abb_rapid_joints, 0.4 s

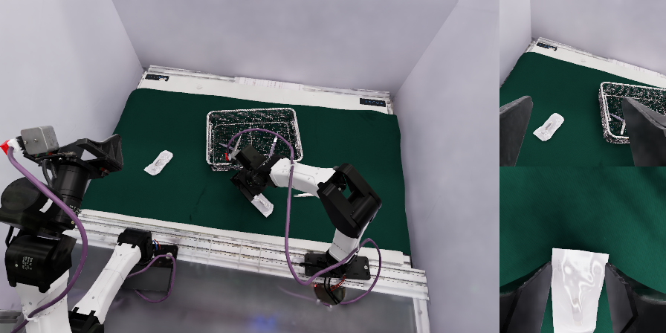R joints 49 102 62 -27 -3 1, 232 -25 34, 22 32 -92, 76 -64 -4, 49. L joints -6 26 72 -44 -11 -13, 157 310 433, 100 7 3, 6 -97 23, 86. Camera -159 -41 932, 48 3 -88, 6 -100 0
T_ROB_R: MoveAbsJ [49.3,101.5,61.8,-27.4,-2.7,0.5], vmax, fine, tool0;
T_ROB_R: g_MoveTo 49.1;
T_ROB_L: MoveAbsJ [-6.3,26.5,72.0,-43.9,-10.5,-13.3], vmax, fine, tool0;
T_ROB_L: g_MoveTo 86.2;

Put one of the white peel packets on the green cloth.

T_ROB_R: MoveAbsJ [49.3,102.5,60.0,-24.3,-0.3,0.5], vmax, fine, tool0;
T_ROB_R: g_MoveTo 44.2;
